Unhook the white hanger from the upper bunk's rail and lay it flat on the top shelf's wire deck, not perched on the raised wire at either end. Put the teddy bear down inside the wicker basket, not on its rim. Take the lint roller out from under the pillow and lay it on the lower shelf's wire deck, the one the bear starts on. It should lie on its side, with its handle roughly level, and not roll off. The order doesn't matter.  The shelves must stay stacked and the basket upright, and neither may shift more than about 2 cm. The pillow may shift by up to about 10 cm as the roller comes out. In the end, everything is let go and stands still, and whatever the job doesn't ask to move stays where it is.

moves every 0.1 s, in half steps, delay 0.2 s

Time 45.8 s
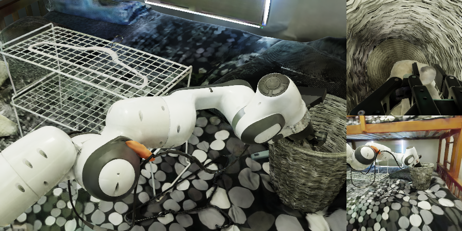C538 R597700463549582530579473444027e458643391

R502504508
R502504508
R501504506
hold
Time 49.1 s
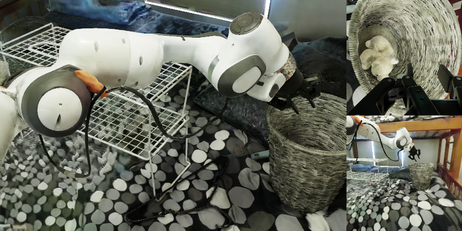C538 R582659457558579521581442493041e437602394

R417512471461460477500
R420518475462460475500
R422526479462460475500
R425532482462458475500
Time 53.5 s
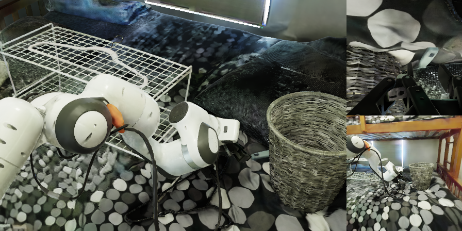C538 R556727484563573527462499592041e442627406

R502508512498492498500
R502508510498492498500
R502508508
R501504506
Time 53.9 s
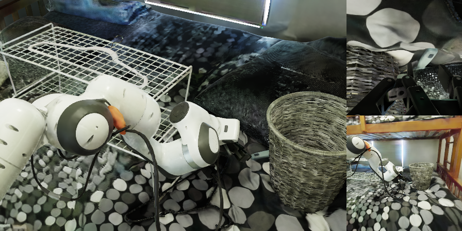C538 R556728485563573528460500592041e443628406

hold
hold
hold
hold
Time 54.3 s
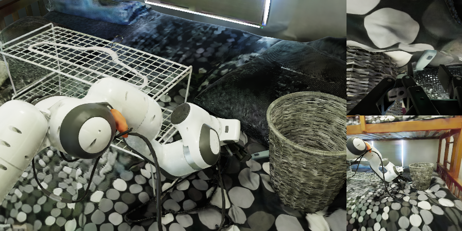C538 R557729486563573528458500591041e443629406

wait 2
R503504504504500499500
R508508509506500497500
R519522523511498492500
R532536537516496489500
R539546545522496486500
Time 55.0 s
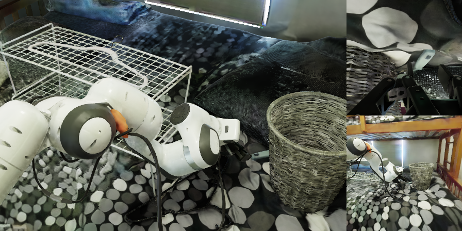C538 R557729487563572530457500590041e444632406

R541550553524498485500
R531538545520498488500
R529532545518498488500
R529522543517498491500
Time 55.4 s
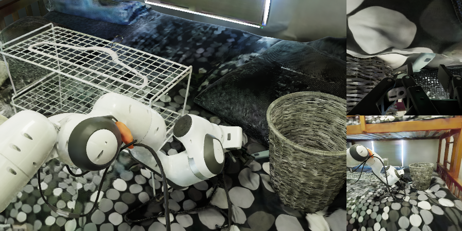C538 R562737491566566536455496589041e446644406

R527512535515500491500
R526510530513500493500
R523512526511502494500
R521512524509502496500
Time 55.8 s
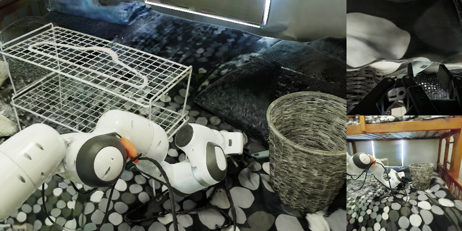C538 R564740494567562540453494588041e448654405

R518514521508504498500
R516516519506504499500
R516514517
R513512516
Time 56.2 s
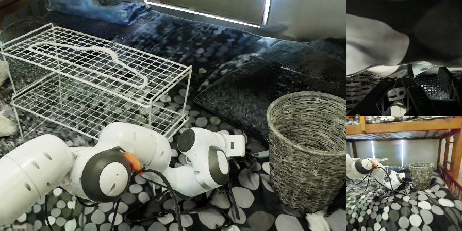C538 R567742497568560541454492588041e449663401

R511512514
R509510513
R504506509
R500504508
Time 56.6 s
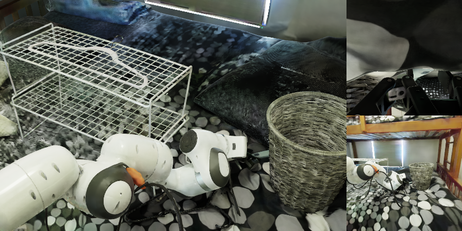C538 R569743497569560541454492588041e450669398

R498504509
R498502509
R497504507
R495504507
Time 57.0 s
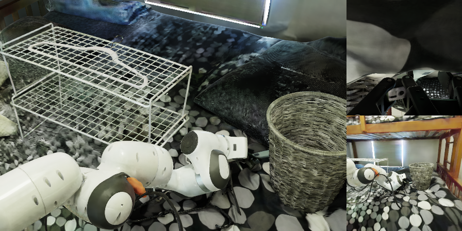C538 R569743498569559542454492588041e450673396

R496504503
R498504500
hold
hold
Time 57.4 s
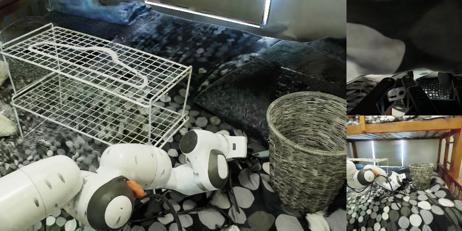C538 R569744499569559542454491588041e450674396

hold
R498502500500500500460
R498502500500500500460
R500502500500500500461
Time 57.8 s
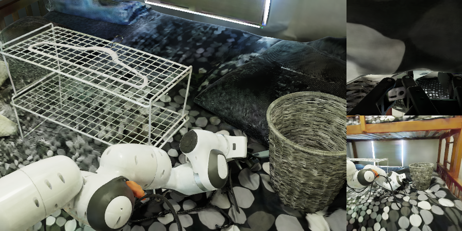C538 R569744499569559542454491588039e450675396

R500502500500500500471
R500502500500500500477
R500502500500500500477
R500502500500500500477
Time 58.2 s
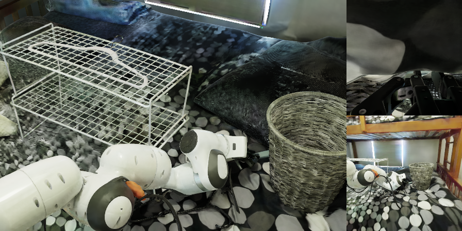C538 R569744499569559541454492588023e450675396

hold
hold
hold
R498500498
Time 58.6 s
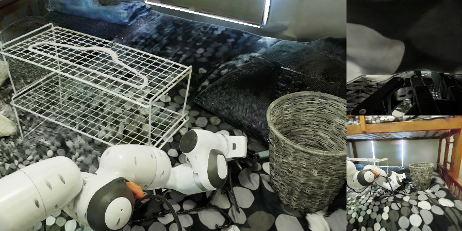C538 R569744499569559541454492588023e450675396

hold
R497500496
R495500497
R495498497500498502490
R493498495
R493496493
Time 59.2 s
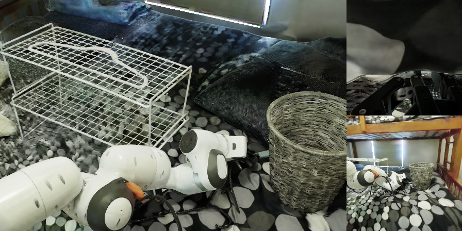C538 R569744499569559541454492588023e450675396

R490494492498498502490
R487494488496498503490
R485492487494498503490
R481488485495496505490
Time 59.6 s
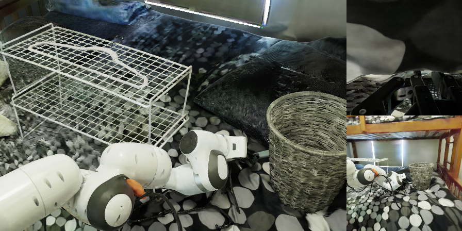C538 R569744498569559543453491588023e450672397

R479484486493496505490
R475482485493496505490
R471480485493496507490
R466480484493496507490
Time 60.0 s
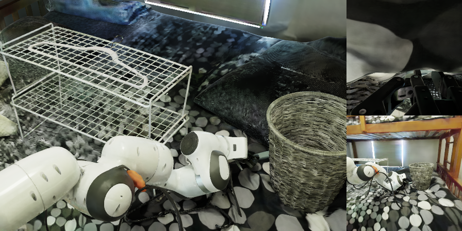C538 R568743497568560543451493587023e451667399

R464480481493496507490
R459480476493496507490
R456482472493496507490
R453486468491496508490
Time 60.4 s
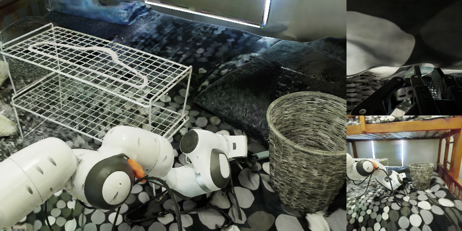C538 R566741495566561543449495586023e450660401

R450488465492496510490
R445490460492496510490
R441492457490496510490
R431496450488494513490
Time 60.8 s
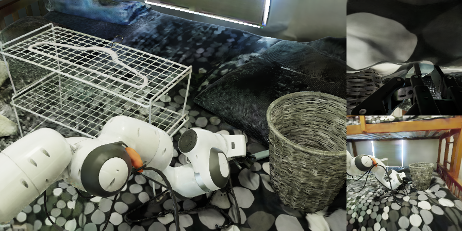C538 R564740493565563543447496585023e449652403

R424498446487494515490
R414502435485492517490
R407504429483490520490
R399502424484488522490
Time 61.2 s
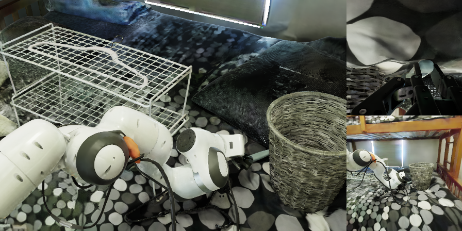C538 R560739489562566542444499583022e449644404

R399498420482486522490
R396492414482484524490
R395484413484480523490
R395472411484478522490
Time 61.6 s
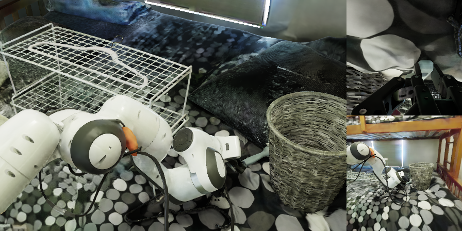C538 R551739481554573541439500579022e450631399

R394462409481478520490
R392452409481478518490
R390446407481478518490
R404454425484482513490
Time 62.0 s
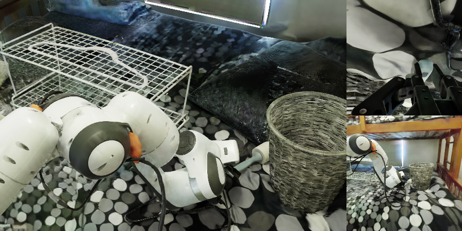C538 R542736471545579542432499574022e454619388

R398450418482484514490
R395448411480484512490
R387436404480484510490
R386422398481482508490
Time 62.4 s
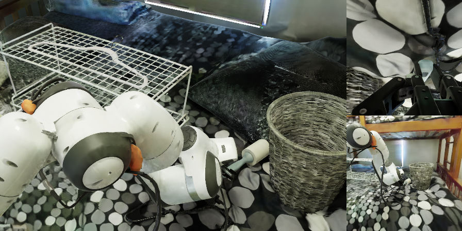C538 R535730466538582542428498570021e455610377

R395414402484484503490
R403410409485486499490e422384424
R415420419485488499490
R423430429487490498490
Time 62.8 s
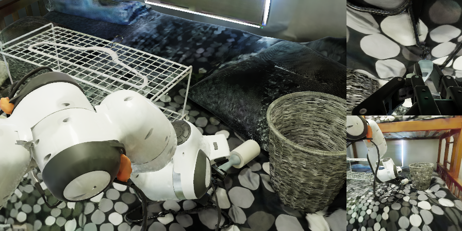C538 R525721456532585541423498564021e452598365

R436444441487492498490e430426463
R445456448489494498490
R457472457491498498490
R465480466491498498490
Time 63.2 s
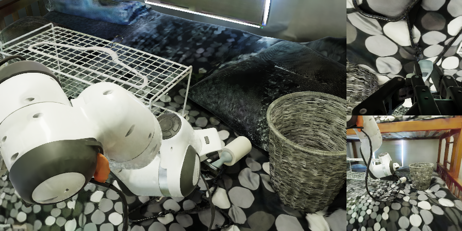C538 R518713450531586540421500561021e446590358

R472484473493500497490
R479486476494500499490
R481486477
R483486477
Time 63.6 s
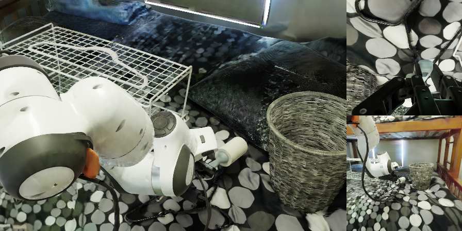C538 R516712449531587539420501560021e444588357

R486486480
R489488486
R494490491
R498494498
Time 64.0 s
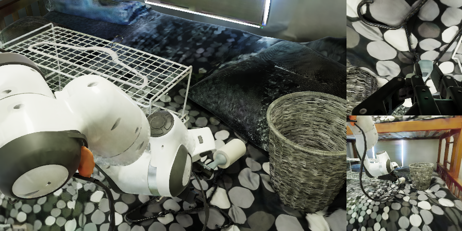C538 R514711447531588537420502560021e442586356

hold
R503502504
R505504503
R505504503
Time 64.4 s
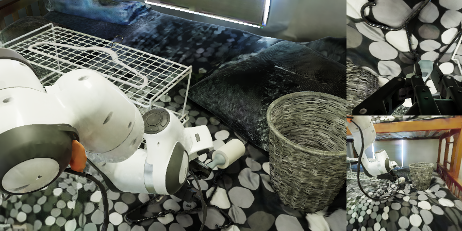C538 R514710446531588536420503560021e440584356

R503504506
R503504506
R501504506
R501504506
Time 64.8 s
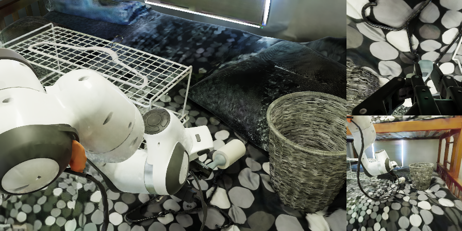C538 R514710445531588536421503561021e440585356

R503504506
R503502506
R503502506
R505500505
R505498503
R503498504
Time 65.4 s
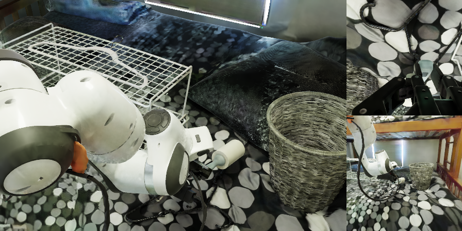C538 R514710446531588537421503561021e441585356

hold
hold
hold
hold
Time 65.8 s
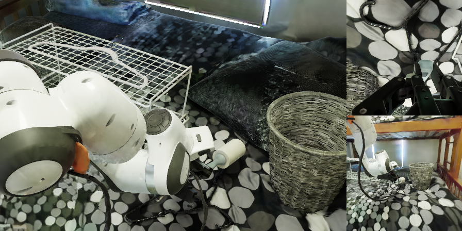C538 R514710446531588537421503561021e440585357

R491498498500502500490
R483496495500504500490
R457488488500514500490
R433480481500522500490
R409468473498528500490
R397454465498530498490
R396444459499532496490
R395440453499534496490
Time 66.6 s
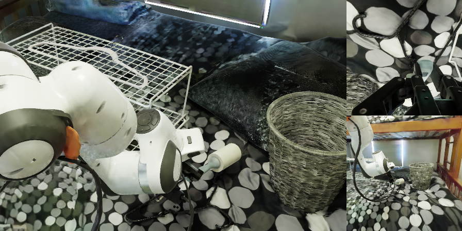C538 R503711446533589532428501569021e432580362

R395442451501536496490
R395446451502536498490
R422458454499528496490
R422460454499528494490
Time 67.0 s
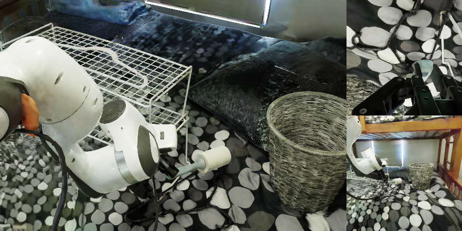C538 R489705443537589528438501579021e418574363

R419460453499530494490
R407460453499532494490
R423464460499524494490
R419462463500524492490
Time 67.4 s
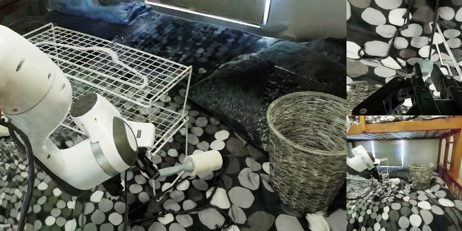C538 R480702440540589524447501585021e408570360

R415462462502526491490
R407462461502530489490
R424466464502524491490
R422464464502524489490
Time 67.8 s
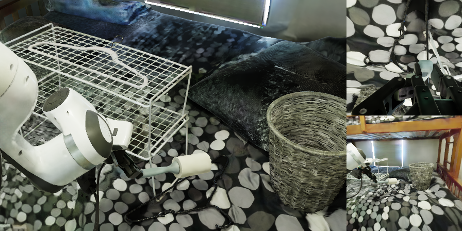C538 R469699438543588520455501589021e396568356

R420462465504524487490
R410462465504524487490
R427468470504520487490e412508426
R425466470506518487490e417514418
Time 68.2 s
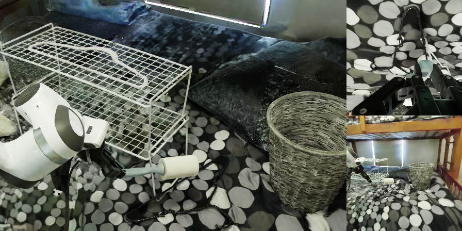C538 R456696436547587516464503593021e383568350

R421466473508518486490
R412468477508518486490
R430472477506514487490
R429470481507512484490
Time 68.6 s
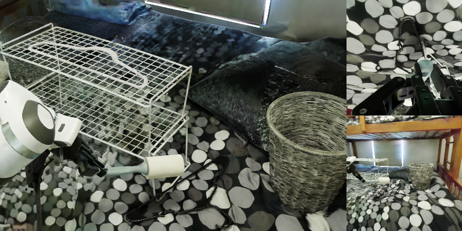C538 R446693435551585514469503595021e375569343

R428470484507510482490
R416472486509510482490
R434476486507508484490
R436476494507506484490
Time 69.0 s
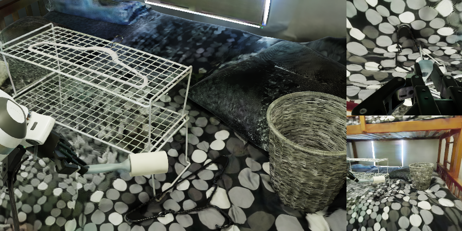C538 R434691435557581514472504596021e369571336

R435474501507504484490
R436476504508504486490
R434474525508496486490e502504479
R437474543506490489490e507498496
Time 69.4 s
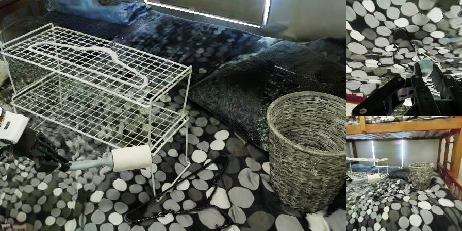C538 R423689436561577515471504596021e366572331

R453476564505482493490
R469482581501476496490
R494492593500470500490
R510502602499464506490
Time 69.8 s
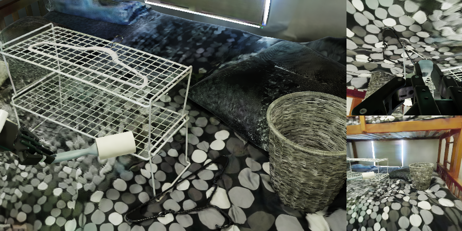C538 R414685445563574524461503592021e367572333

R521508588497468507490
R533510587496466509490
R538508590496464509490
R535506583496466509490
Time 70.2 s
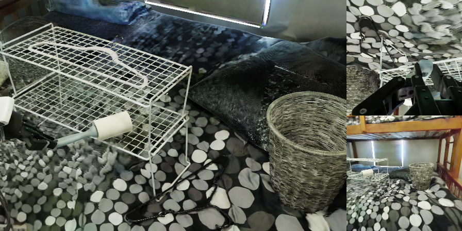C538 R415685456557575532448503585021e370570340

R539508586498464509490
R538510590498460509490
R531510575500468508490
R533512577500468508490
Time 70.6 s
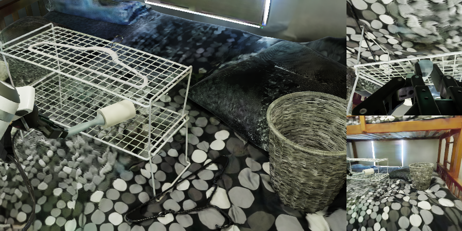C538 R420686467549577541433503575021e378568351

R531512577500466508490
R524508562501472506490
R526516558501478506490
R523520553501482504490
